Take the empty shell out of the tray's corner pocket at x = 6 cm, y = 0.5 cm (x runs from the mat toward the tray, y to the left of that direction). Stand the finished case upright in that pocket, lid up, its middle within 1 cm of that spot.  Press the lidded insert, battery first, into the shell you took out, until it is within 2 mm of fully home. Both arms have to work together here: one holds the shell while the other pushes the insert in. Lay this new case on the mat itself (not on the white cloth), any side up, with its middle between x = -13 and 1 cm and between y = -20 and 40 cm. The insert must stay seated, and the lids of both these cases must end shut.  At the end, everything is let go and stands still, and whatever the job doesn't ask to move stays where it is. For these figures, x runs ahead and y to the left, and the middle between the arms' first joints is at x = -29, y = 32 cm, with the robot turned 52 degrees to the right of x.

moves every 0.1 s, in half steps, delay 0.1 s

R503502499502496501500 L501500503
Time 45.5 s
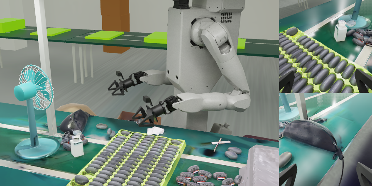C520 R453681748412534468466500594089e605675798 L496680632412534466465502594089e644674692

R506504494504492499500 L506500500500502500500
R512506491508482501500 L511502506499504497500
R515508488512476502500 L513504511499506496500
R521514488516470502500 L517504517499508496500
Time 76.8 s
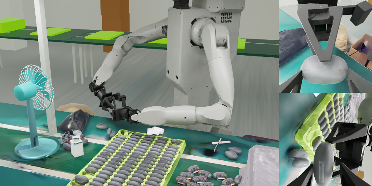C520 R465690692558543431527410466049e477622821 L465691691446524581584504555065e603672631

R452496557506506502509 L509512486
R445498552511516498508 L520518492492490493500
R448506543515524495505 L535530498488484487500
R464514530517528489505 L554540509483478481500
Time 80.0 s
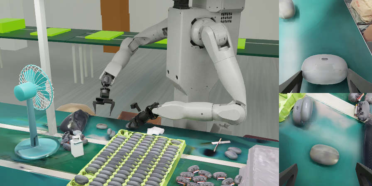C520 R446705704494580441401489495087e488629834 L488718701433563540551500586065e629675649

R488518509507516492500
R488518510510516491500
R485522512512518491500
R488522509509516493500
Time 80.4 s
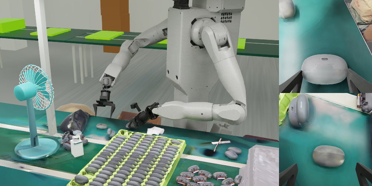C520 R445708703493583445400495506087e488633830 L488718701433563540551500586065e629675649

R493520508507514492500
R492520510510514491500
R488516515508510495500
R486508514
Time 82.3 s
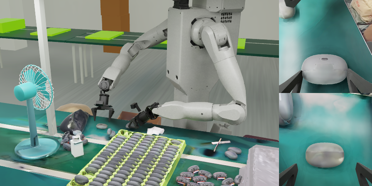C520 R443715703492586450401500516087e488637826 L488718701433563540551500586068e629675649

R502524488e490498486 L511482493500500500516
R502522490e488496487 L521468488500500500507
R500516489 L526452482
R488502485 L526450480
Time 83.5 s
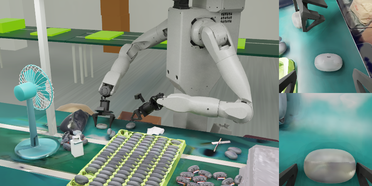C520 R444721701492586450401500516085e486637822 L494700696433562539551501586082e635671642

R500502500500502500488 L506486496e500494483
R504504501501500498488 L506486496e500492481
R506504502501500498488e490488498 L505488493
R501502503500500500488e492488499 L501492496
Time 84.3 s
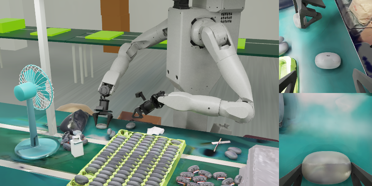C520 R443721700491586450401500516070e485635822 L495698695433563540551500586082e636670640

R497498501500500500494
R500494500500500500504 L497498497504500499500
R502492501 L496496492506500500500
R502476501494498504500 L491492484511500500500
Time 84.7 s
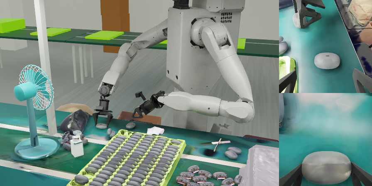C520 R444720700492586450401500516070e486635823 L495697695433562541551498586082e635670640

R500462500488498510500 L488490479515500501500
R499448502481498519500 L485490471519500500494
R501444503475498521500 L484488469521500501494
R518450496473496522500 L482488466522498499489
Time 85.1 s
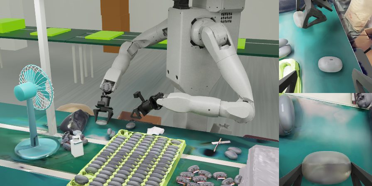C520 R444709699482576437402490515070e488634829 L492694689433556549551485585075e634669638

R528464493472496524500 L482488466522498499493e493496485
R540474483470494523500 L482486468522498499491e491496484
R545478476471494521500 L481484465521500501495
R546478472470494523500 L478484460521498501493
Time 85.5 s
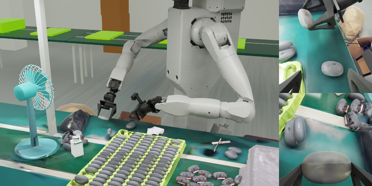C520 R449704696474560424404478515070e492634835 L489691683433549556550474583064e633669637

R549476471470494523500 L479486465523498502500
R551480471470494523500 L478488473523500502494
R551482471471494521500e532534501 L474490478521500501500
R546482474474496520500e530534498 L468494488519498500496
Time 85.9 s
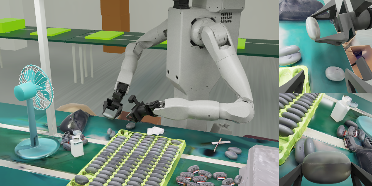C520 R457699690469537413408464518070e497638836 L485689677433540563550461578057e630670636

R544484473475496516500 L466498494515498501500
R535488479480496514500 L473500503512500502500
R526486482483496511500 L477500505508500501500
R517490487488498510500 L480502508506498500500
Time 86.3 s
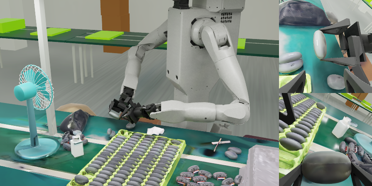C520 R464696686468521408412458521070e501643836 L479688675432535564549456575056e626672638

R515492488490498509500 L482502508
R515492488491498507500 L486502510506500502500
R516494491492498505500 L488504509
R516496491492498505500 L487504506504500499500
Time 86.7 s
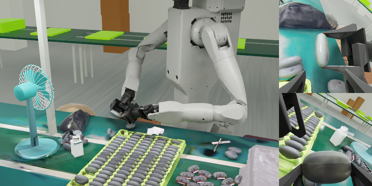C520 R466693684468512406414454523070e502645834 L477689676431533565548454575056e623673640

R514494490491500507500 L487502508
R509496493494500506500 L489502507504500501500
R508498495 L495500507
L500502506
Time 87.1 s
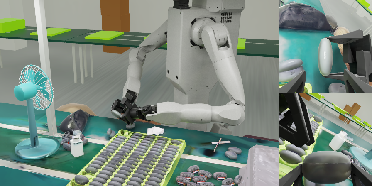C520 R468693683468508406416452525070e503646834 L475689676431532565548453574056e622674640

L501500504
L501500504e500498494
L501502504
hold
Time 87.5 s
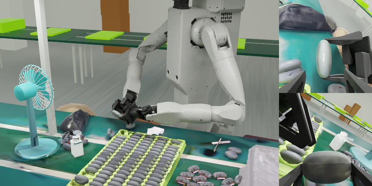C520 R468693683468507406416452525070e503646833 L475689678431531566549452573056e622674640

L499502496
hold
hold
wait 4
L493500502500500500495
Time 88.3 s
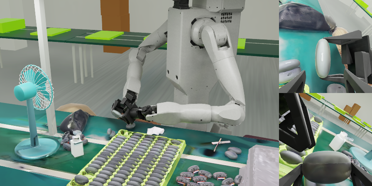C520 R468693683468507406416452525070e503646833 L475689678431531566549453573056e621674640

L485500505500500500495
L478500509500500500491
L478500513503502499494
L480502514
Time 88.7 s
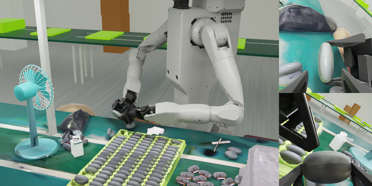C520 R468693683468507406416452525070e503646833 L471689678431531566549453574045e619674640

L488502509
L492502510
L491504512
L488506515
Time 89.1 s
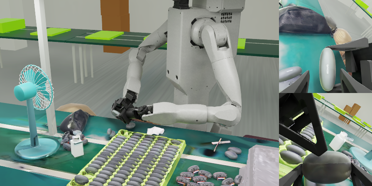C520 R468693683468507406416452525070e503646833 L469690679431531566549452573045e616675641

L491504512
L494502511
L494504511
L497504509500500500494
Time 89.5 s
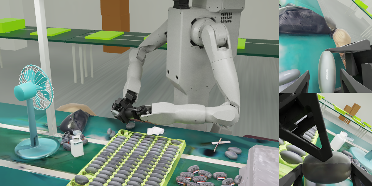C520 R468693683468507406416452525070e503646833 L468690680431531566549452573045e615676642

L497502508500500500494
L501502504500500500488
L501502504500500500488
L501502504500500500488
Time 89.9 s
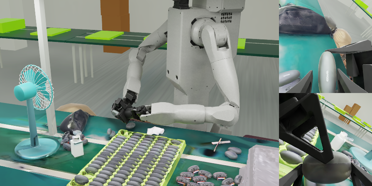C520 R468693683468507406416452525070e503646833 L468690681432530566549452573029e614676642

L499504502498500499488
L500504500500500500488
L500502500500500500488
L500502500501500498494
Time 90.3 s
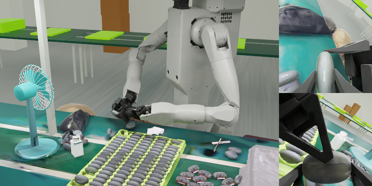C520 R468693683468508406416451525070e503646833 L468690681432530566549452573026e614676642

L500502500498500499494
L500502500500500500494
L500502500500500500504
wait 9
R500500500500500500514
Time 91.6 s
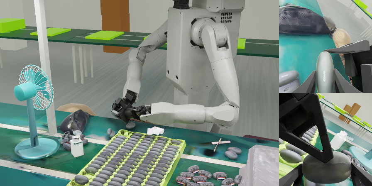C520 R468693683467508406416451525070e503646833 L468690681432530566549452573026e614676642

R501500503
R505498521501500498515
R506502543503502499506 L502492505
R503502569 L506496502496500499500
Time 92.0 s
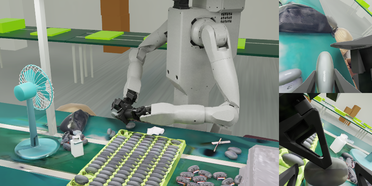C520 R470690684469505405416453525087e503645836 L467692681431531565548453574026e614676642

R497504584 L507502498491500497500
R494502581 L508504496489500496500
R492500569 L514514490480498491500
R492498563 L520520486471498487500
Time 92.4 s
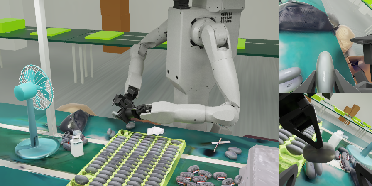C520 R470689699468506405416452525087e506639846 L468693680432539562546457578026e615675640

R494502540e518486528 L524520487464500487500
R495508519e514498514 L524522485464500487500e503480456
R497514509 L522522480465498485500e499480455
R501514503 L521518478463498485500
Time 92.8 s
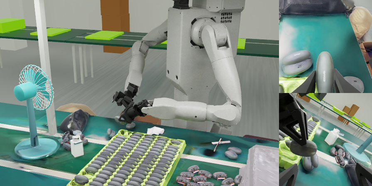C520 R470688703468506406416452526087e508636850 L474699679437560549542473587026e616673636

R497510503 L518516479462498486500
R495508502 L517516483467498490500
R497506503 L513512494481500493500e490486469
R497506501 L510510491485500495500e489482464
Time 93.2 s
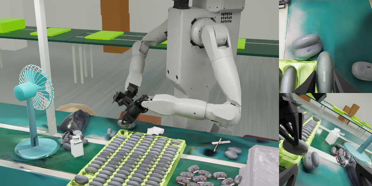C520 R470688703468507406416452525087e508636850 L477703676442574533538489592026e615671631

R499504502 L507508486487500495500
L504506484486498497500
L504508489489498496500
L503504492492500497500e482476455
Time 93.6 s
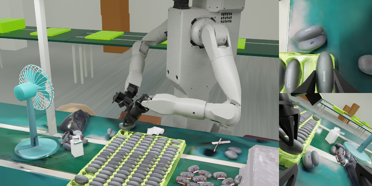C520 R470688703467507406416452525087e508636850 L479705674444579526537496593026e613668626

L503504491492502497500
L502506484490500498500
L500504489494498500500
L500500494e491486478
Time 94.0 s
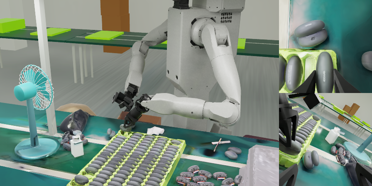C520 R470688703467507406416452525087e508636850 L479707673445580522537500593026e611666621

Le492488480
hold
L495496496
L496496499
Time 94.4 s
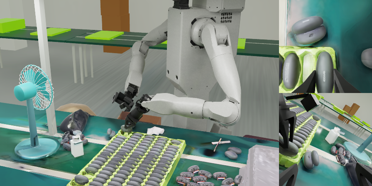C520 R470688703467507406416452525087e508636850 L481708674446581523538499593026e611664619

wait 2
L496504499498502499500
L492508497
L489514496497502501500
L492520499497504501500e479478469
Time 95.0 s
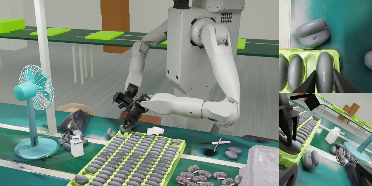C520 R470689703467507406416452525087e508636850 L478708672445581522538501593026e609663617

L499518504e479474463
L499510491
L499514491
L502518501
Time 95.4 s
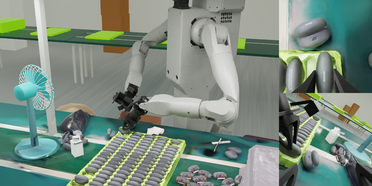C520 R470689703467507406416452525087e508636850 L478710672446581523540501592026e606660613

L500518500e488484481
L501524498e485480476
L501526496
L496522499
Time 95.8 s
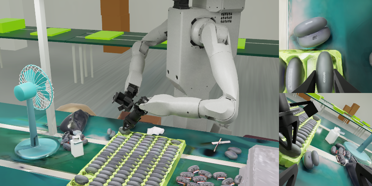C520 R470689703467507406416452525087e508636850 L478711672446581523541501591026e605658610

L498522499
L498522499e493496495
L498522499e493496495
L498524499
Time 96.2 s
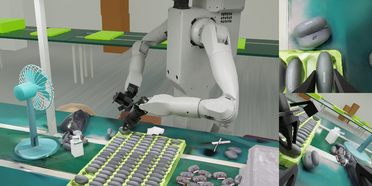C520 R470689703467507406416452525087e508636850 L478711672446581523541501591026e604657609

L498522499
L498522499
L498522499
L498522499
L498522499
L498522499
L498522499
L498522499
L498522499
L498520499
L498522499
L498522499
L498522499
L498522499
L498522499
L498520499499496502514
L498518499499498502512
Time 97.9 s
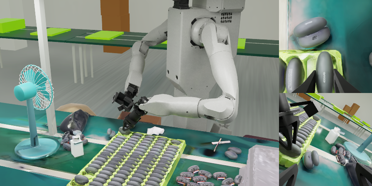C520 R470689703467507406416452525087e508636850 L478712672445580523540501592033e603656608

L501502496498498499512
L508472501499500497505e492478476
L519446500e498464463
L523426485
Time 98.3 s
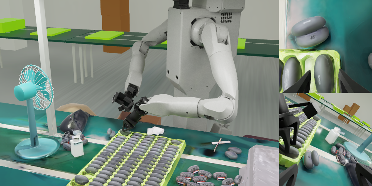C520 R470689703467507406416452525087e508636850 L480709674447581524540500592041e604655607

L525428479
L529444485
L525476496e506468470
L517498500e499476478
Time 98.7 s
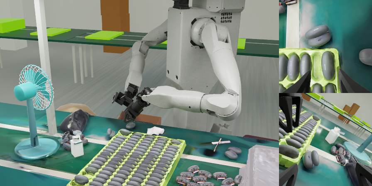C520 R470689703467507406416452525087e508636850 L483696671445581522539502592041e605649601

L509506499
L495496492
hold
hold
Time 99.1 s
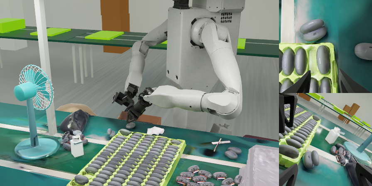C520 R470689703467507406416452525087e508636850 L485697671447582523540500592041e605647599

hold
L496506499506498502500
L494512498512498502500
L492526497523496500500e501482485
L490536492532494499500e504482484
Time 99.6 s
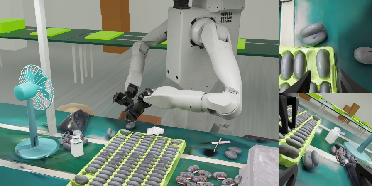C520 R470689703467507406416452525087e508636850 L482698671444578529538494592041e605646599

L486542484534494500500
L484542486533494501500
L490542492530494498500
L495540496524494498500
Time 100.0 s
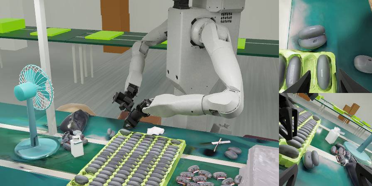C520 R470689703467507406416452525087e508636850 L480706669442569544535473590041e606645598

L497526501515496499500
L498518510509500499500
L500516513
L498514510
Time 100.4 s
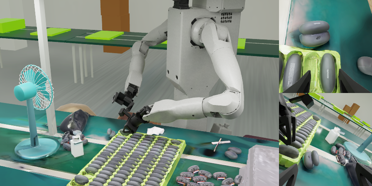C520 R470689703467507406416452525087e508636850 L479710669442566547534467588041e607647599

L501514509
L501514509
L502516511
L502514511
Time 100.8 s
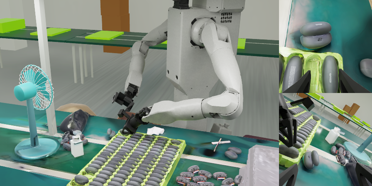C520 R470689703467507406416452525087e508636850 L478712669441566547534467588041e606648600

L502512511
L504508508503500499494
L504506506503500499494
L504504506503500499488
